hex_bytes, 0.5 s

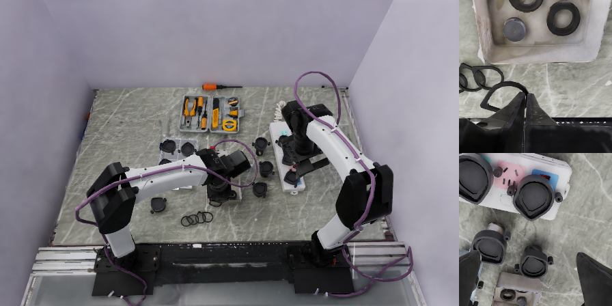R 225 812 458, 24 97 7, 33 -1 -94, 88. L -16 866 357, 4 97 25, 100 -6 6, 3. Camera 953, 1 85 52, 100 -1 0

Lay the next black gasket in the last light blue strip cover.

800800800800800800012B757E08407167F17DEFFF
